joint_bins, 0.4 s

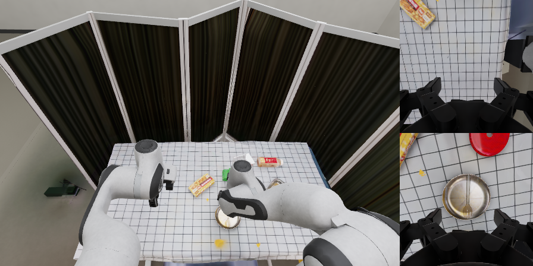R joints 38 -8 -16 -154 -2 144 -10, 365 -92 135, -4 0 -100, -18 -98 1, 85. L joints 0 -40 -1 -154 1 114 44, 329 250 303, -1 3 -100, -100 1 1, 85. Camera -63 78 1123, 68 0 -74, 2 -100 2

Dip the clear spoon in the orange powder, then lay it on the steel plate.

131 127 125 128 127 128 129 254 128 128 128 128 128 128 128 255
